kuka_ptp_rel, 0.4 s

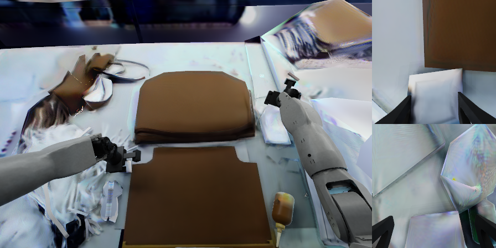R joints -25 -21 13 62 -51 -40 -34, 751 -396 73, 56 -24 -79, -40 -92 -1, 89. L joints 47 67 -90 -97 10 30 41, 425 345 25, 1 -11 -99, -99 -11 0, 47. Torso joints -205. Base. Head 0 58. Camera 154 61 812, 53 1 -85, 1 -100 -1

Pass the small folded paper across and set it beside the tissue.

R: GRIP(90.0)
L: PTP_REL {A1 0.25, A2 0.72, A3 0.21, A4 -0.83, A5 0.00, A6 0.17, A7 0.84}
L: GRIP(43.7)
